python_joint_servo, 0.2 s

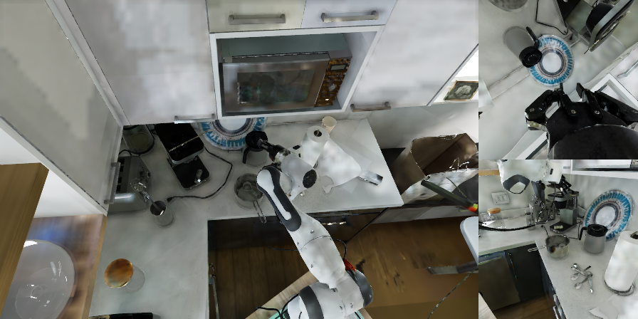R joints -37 -11 24 -115 53 165 -8, 678 -163 437, 90 -5 -43, 34 69 64, 39. Camera 115 309 1439, 45 -28 -85, -53 -85 0
arm.servo_j([-0.652, -0.188, 0.414, -2.012, 0.919, 2.887, -0.138])
arm.gripper.move(0.039)

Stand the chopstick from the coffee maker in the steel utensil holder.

arm.servo_j([-0.600, -0.075, 0.419, -1.921, 1.037, 2.860, -0.143])
